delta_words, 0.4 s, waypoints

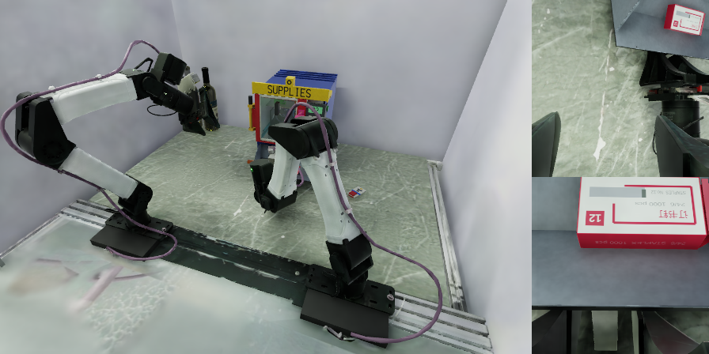R 49 600 829, 32 19 93, 95 -1 -33, 27. L -180 388 829, 53 63 57, 83 -52 -20, 56. Camera 627, 0 58 82, 100 0 0

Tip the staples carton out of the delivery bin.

R left 6 up 23 near 29 tipaway 0 open 52 L right 0 tipaway 0 open 1
